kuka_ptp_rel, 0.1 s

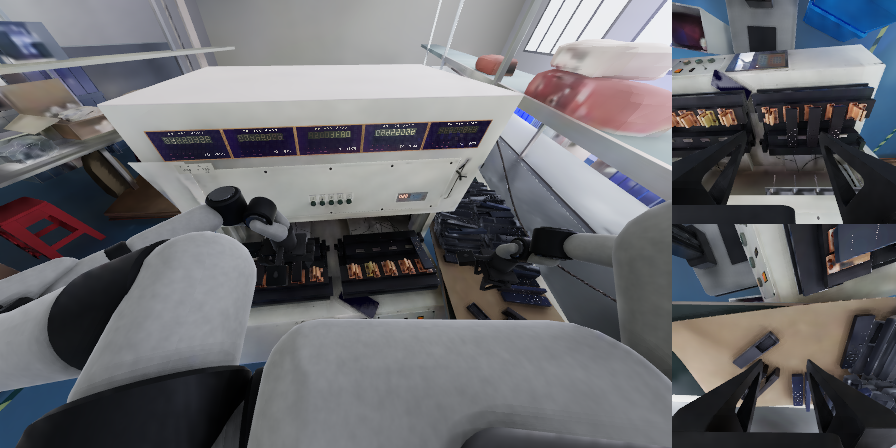R joints -37 85 -63 -107 1 21 -48, 359 -402 161, -3 2 -100, 98 -21 -4, 54. L joints -3 74 -5 -141 -22 -51 -91, 349 183 264, -1 -3 -100, -2 100 -3, 89. Torso joints 680. Base. Camera 65 60 715, 70 0 -72, 1 -100 0

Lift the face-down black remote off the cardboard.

R: PTP_REL {A1 0.50, A2 0.30, A3 0.00, A4 0.00, A5 5.99, A6 4.25, A7 3.05}
R: GRIP(55.6)
